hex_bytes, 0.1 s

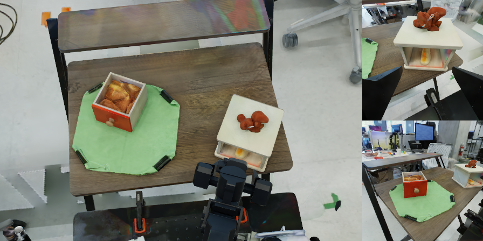R 141 1099 443, 26 55 80, 95 -1 -30, 86. Camera 1204, 0 88 47, 100 0 0

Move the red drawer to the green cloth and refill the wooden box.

done
